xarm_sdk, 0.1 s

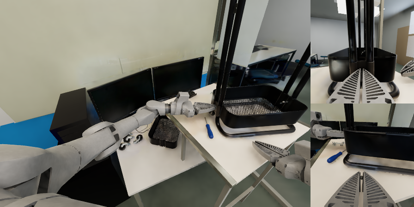R 465 -289 42, 84 34 -42, 39 -92 2, 7. L 641 -128 104, 22 -97 -7, -98 -22 0, 3. Base. Head 13 36. Camera 46 35 547, 79 22 -58, 20 -98 -9
right.set_servo_cartesian([465.4, -289.3, 41.7, 177.1, -65.3, 25.4])
right.set_gripper_position(50)
left.set_servo_cartesian([641.5, -127.8, 104.2, -176.9, -85.9, -80.4])
left.set_gripper_position(19)
base.move(0.0, 0.0, 0.0)
head.move(12.7, 36.3)

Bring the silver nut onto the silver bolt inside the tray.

right.set_servo_cartesian([468.0, -290.1, 62.6, 162.5, -65.4, 42.1])
right.set_gripper_position(18)
left.set_gripper_position(22)
base.move(-0.1, 0.0, 0.0)
head.move(12.8, 36.3)
